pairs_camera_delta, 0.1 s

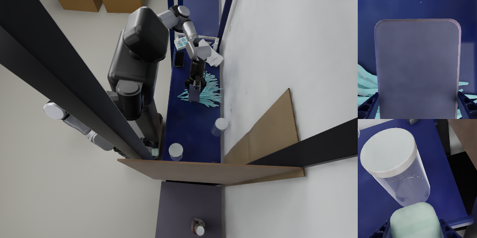R -141 196 1024, 81 29 50, -24 96 -17, 49. L 106 -184 1205, -5 75 66, -100 -8 1, 78. Camera 1176, 0 -39 -92

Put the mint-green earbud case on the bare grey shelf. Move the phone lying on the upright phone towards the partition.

R: position x=-47 y=+42 z=+8 rotation rx=+0.0 ry=-3.6 rz=+2.1 grip=-43 | L: position x=-16 y=+59 z=-17 rotation rx=+0.7 ry=+7.1 rz=+7.3 grip=-40
